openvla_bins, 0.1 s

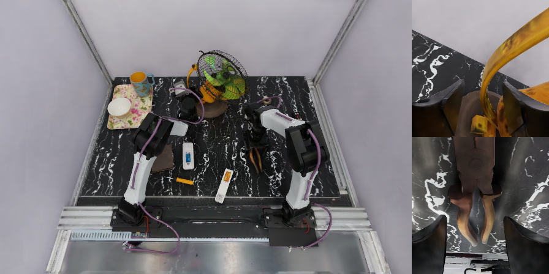R 222 73 1028, 2 51 86, 99 -12 5, 72. L -76 -239 1097, -16 -90 42, 88 -32 -36, 53. Camera 951, -2 -51 -86

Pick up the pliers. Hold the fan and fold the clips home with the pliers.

128 128 128 127 128 127 82 128 128 128 128 128 128 34
